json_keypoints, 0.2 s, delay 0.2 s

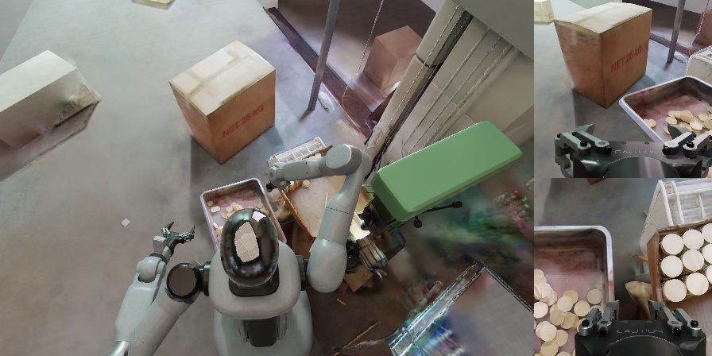R 483 -95 711, 21 4 -98, 25 -97 1, 41. L 299 331 784, 79 -20 -58, -24 -97 0, 101. Camera -144 -34 2044, 46 -2 -89, -5 -100 -1
{"right": {"points": [458.5, -100.1, 828.7, 475.5, -65.3, 711.0, 491.1, -124.8, 711.7]}, "left": {"points": [203.9, 354.9, 853.7, 284.0, 272.6, 784.0, 313.1, 390.0, 783.6]}}

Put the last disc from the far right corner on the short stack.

{"right": {"points": [436.5, -41.2, 796.6, 459.0, -9.2, 679.1, 461.8, -70.6, 679.0]}}
